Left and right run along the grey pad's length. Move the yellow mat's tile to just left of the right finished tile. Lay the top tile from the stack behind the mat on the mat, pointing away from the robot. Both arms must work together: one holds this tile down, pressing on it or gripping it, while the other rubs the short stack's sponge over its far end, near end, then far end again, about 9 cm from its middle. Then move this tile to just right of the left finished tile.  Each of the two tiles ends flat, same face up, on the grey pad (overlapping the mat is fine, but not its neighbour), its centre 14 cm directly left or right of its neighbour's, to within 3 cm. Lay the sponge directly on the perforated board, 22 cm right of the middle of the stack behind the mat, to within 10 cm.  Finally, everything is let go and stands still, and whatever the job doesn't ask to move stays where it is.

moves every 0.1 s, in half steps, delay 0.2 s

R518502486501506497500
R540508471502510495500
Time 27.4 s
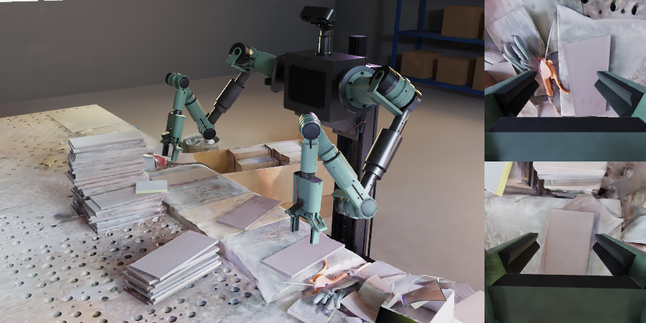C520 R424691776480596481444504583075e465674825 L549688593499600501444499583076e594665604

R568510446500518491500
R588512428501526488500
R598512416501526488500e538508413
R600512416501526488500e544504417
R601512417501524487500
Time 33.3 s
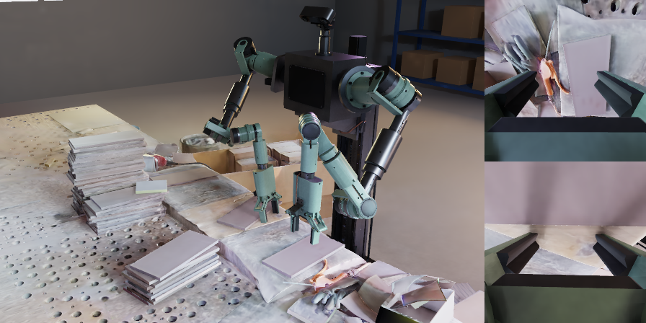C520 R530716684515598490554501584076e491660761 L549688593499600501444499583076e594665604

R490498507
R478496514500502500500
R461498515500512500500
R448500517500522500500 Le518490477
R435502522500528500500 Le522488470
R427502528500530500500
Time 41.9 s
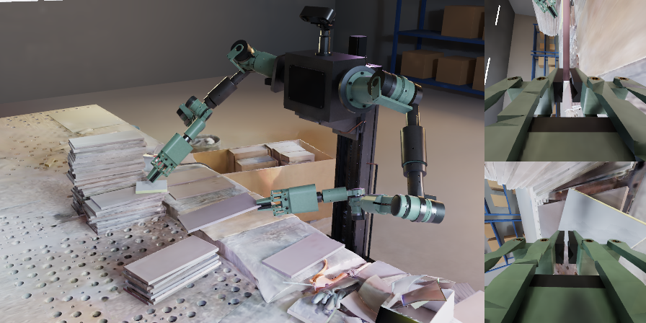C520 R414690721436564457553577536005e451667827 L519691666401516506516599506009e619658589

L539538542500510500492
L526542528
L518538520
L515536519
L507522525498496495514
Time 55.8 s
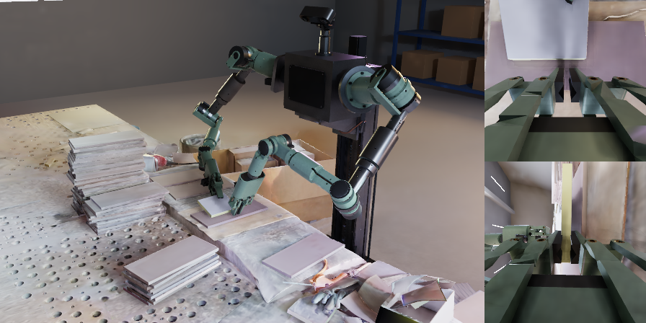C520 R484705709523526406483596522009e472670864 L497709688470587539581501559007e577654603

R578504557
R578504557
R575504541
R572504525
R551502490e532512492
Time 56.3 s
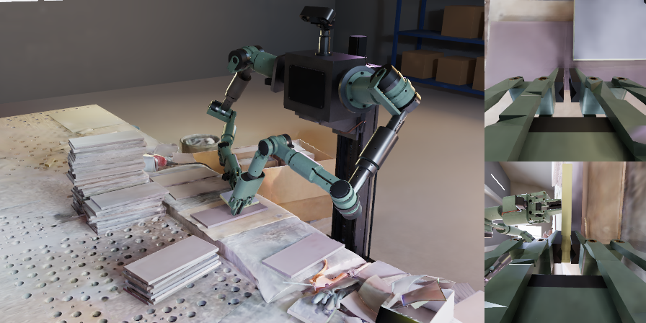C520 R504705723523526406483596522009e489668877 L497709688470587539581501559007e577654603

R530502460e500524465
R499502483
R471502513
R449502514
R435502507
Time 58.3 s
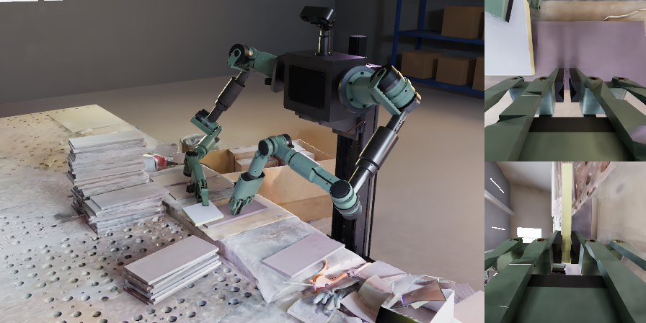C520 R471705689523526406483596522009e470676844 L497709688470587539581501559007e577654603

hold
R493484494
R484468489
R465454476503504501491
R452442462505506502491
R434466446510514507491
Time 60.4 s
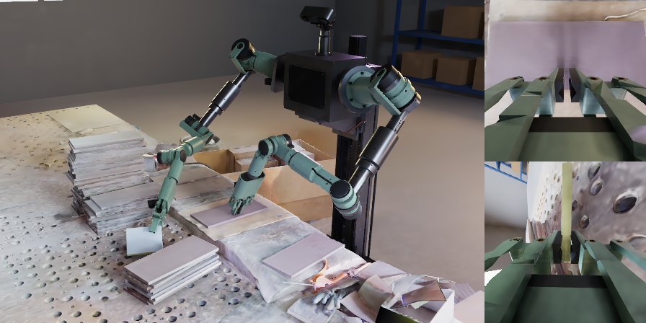C520 R425713652478553418490582556009e463669796 L497709688470587539581501559007e577654603

R496516502509506485523
R496516500511508484517
R498510510510506487520
R502502519507504490511
R503496525505502496507e507508515
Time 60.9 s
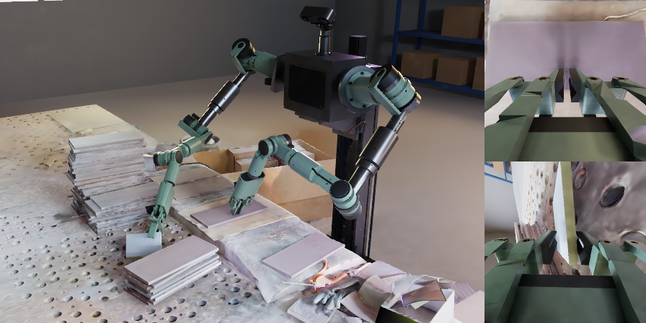C520 R425718653481561423502578562031e462667793 L497709688470587539581501559007e577654603

R504492529
R506492528
R504492529
R501496517
R500500504
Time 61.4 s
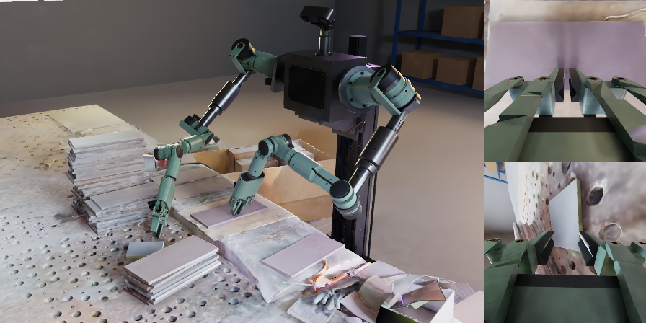C520 R427715660482564425505577564038e463669796 L497709688470587539581501559007e577654603

hold
hold
R501478506
R503456512
R501432526
R501412537
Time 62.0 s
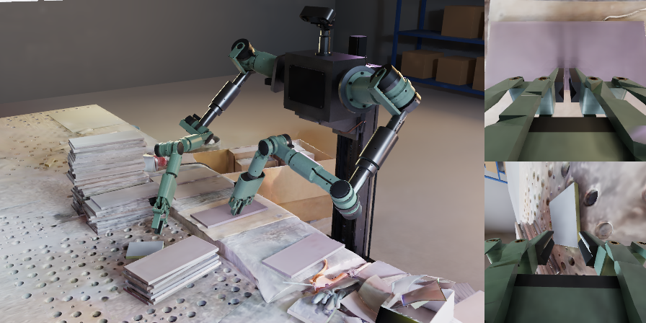C520 R427712661483564425506576564038e462669799 L497709688470587539581501559007e577654603

R489416558 L498488505
R483428574e481500550 L493474510499500498500
R474440584e482500558 L480484529490500493518
R473448587 L468498545484502489518
R478464569 L463500554484502489529
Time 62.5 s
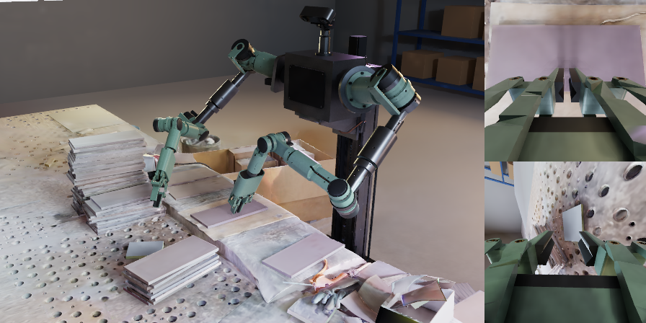C520 R424690678482564425505577564038e456668809 L496707690473589536580500560011e571651608

R482476548 L462500552484500489519
R491488524 L464500556484502488527
R496496506 L463500554484502488518
L461500555484500489527
L465506553484500489519
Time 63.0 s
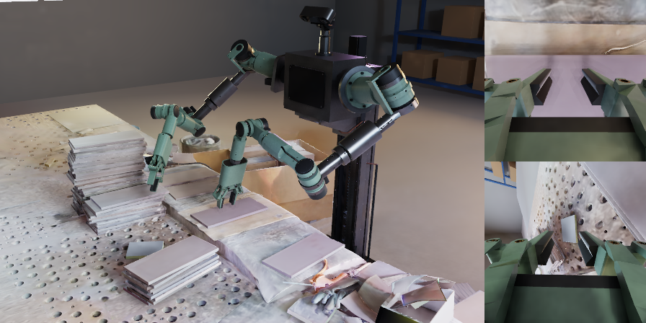C520 R421684688482564425505576564038e452667818 L485708704484596522581500559052e551642628

L475520542490502492514
L484532527496500495505e480476544
L494522511e491484515
L498504501
hold
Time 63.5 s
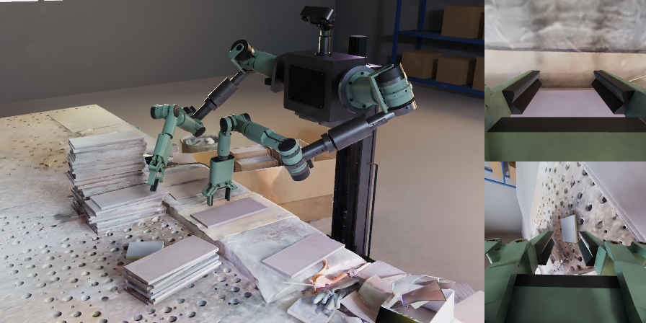C520 R421684688482564425505576564038e452667818 L480713713490599514581500559070e541634645

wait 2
L503502501
L501504502
L500506500
L500506500e492482493
L500506500e490478492
L498504496
hold
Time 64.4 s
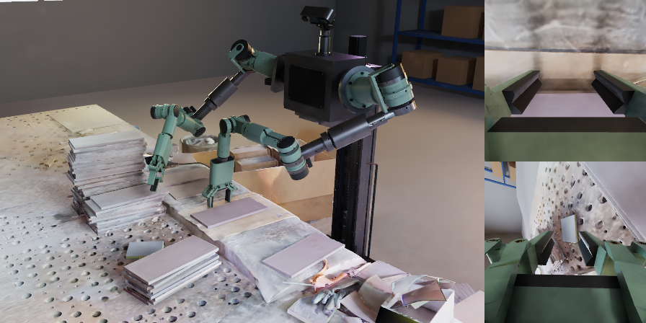C520 R421684689482564425505576564038e452667818 L479714713490598514581500559070e540632644

L501502502
L501504502
L500506500e491482495
L500506500e490478493
L499504498
L500504500
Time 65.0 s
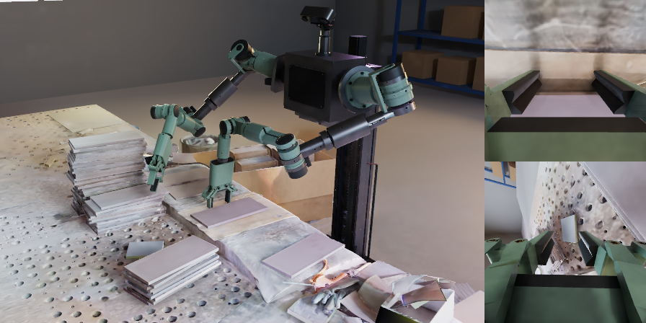C520 R421684689482564425505576564038e452667818 L479715713490598514581500559070e539629643

L500504500
L500500500
L500500500
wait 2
L506498489
L514496478498500501500
L520498462498494501500
L524500452500490500500
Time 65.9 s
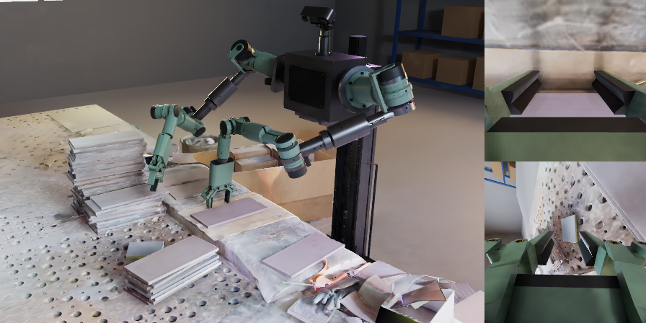C520 R421684689482564425505576564038e452667818 L481715711490598514581500559071e540629639

L534502439499490498500
L541502431498488501500e527508424
L547502429498488501500
L551502427500490500500
L554502430
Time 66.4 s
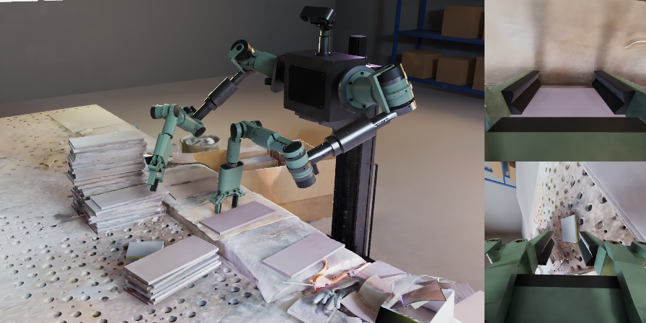C520 R421684689482564425505576564038e452667818 L489715698488598513575501566071e545631625

L557502433
L557502437
L558502434e557522442
L556502433e562524444
L556502435
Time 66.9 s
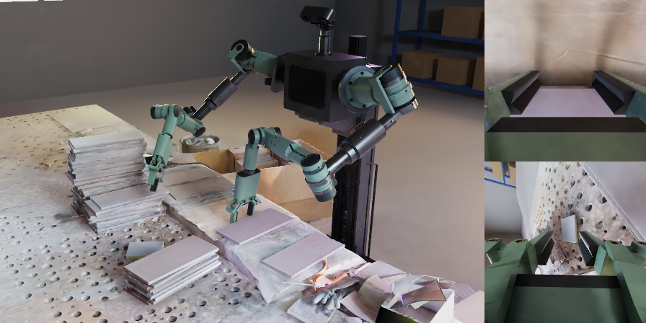C520 R421684689482564425505576564038e452667818 L504715680488598512573501569071e557634605

L549502443499496498500
L542502448
L533502461
L526502471e535512480
L507490492e511510500
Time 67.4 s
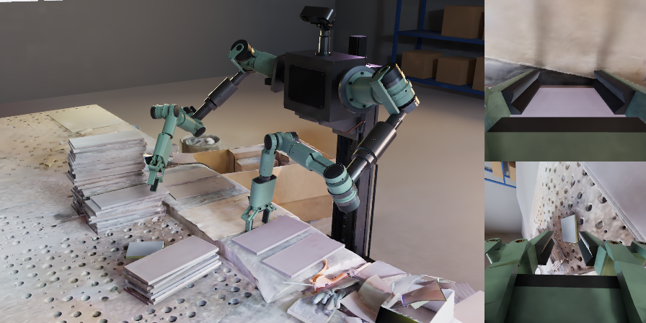C520 R421684689482564425505576564038e452667818 L518715664488599512572500570071e570637593

L492480512
L489450516
L490426513
L490418511
L492420512e468476512
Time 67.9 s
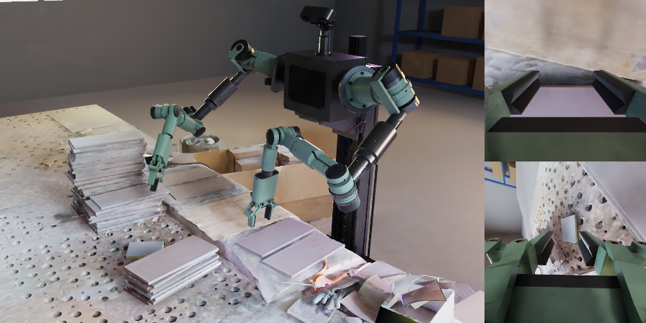C520 R421684689482564425505576564038e452667818 L518708665489599512571500570071e571636592

L493442508e477488512
L494460507
L497480503
L500496500
hold
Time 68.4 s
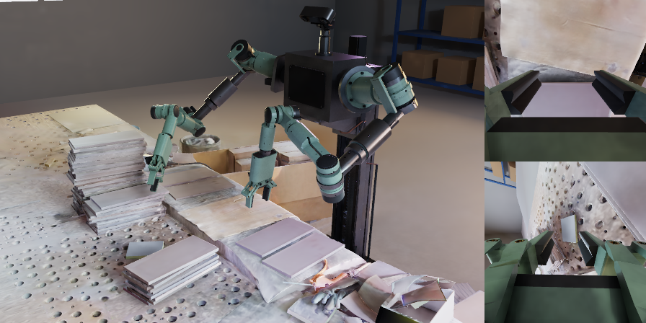C520 R421684689482564425505576564038e452667818 L516692667488599512571501570071e564630594

hold
hold
hold
hold
hold
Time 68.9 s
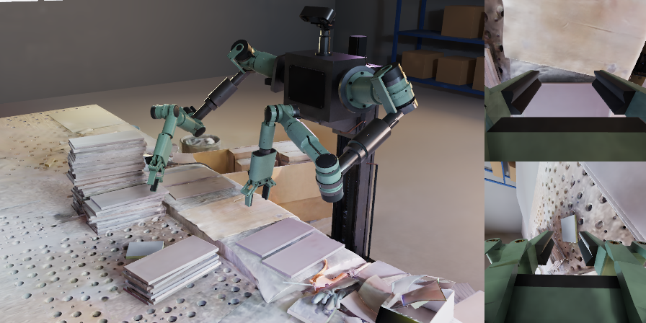C520 R421684689482564425505576564038e452667818 L516692667488599512571501570071e563629594

hold
hold
hold
hold
hold
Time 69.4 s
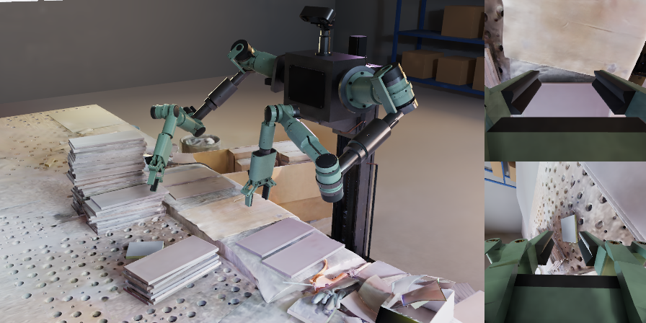C520 R421684689482564425505576564038e452667818 L516692667488599512571501570071e563629594

hold
hold
hold
hold
hold
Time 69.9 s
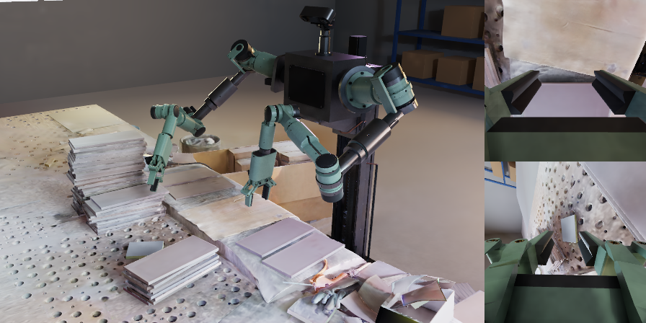C520 R421684689482564425505576564038e452667818 L516692667488599512571501570071e563629594

done
